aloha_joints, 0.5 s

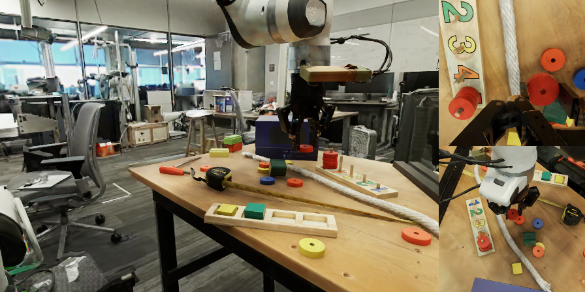R joints 7 19 -1 -108 2 128 -60, 628 64 93, 3 1 -100, -90 44 -2, 35. Camera 63 -305 233, 62 75 -21, 77 -64 -2
[0.121, 0.324, -0.026, -1.886, 0.041, 2.232, -1.051, 0.43]

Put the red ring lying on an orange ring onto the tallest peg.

[0.097, 0.735, -0.026, -1.224, 0.043, 1.946, -1.088, 0.00]
